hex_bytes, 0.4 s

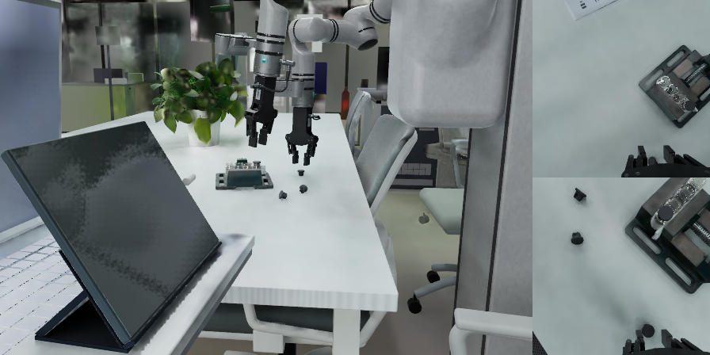R 91 237 1286, -1 100 1, -78 -1 63, 30. L -17 153 1064, -12 99 9, 57 0 82, 30. Camera 283, 0 22 98, 100 0 0

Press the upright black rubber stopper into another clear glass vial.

8067FB7FC8127F1CF88766D46577307F570E7FE86D
